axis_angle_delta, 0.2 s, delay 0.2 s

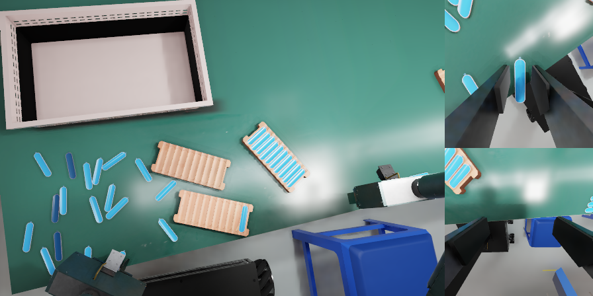R 421 -426 116, -2 -2 -100, -1 -100 2, 80. L 364 130 21, 23 -16 -96, -56 -83 0, 25. Camera 444 3 797, 17 -17 -97, -15 -98 15

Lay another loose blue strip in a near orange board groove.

right position: 0.0 0.0 0.0
left position: 0.1 0.0 -0.6; rotation: 0.15 -0.17 0.97 0.5; gripper: 2.3
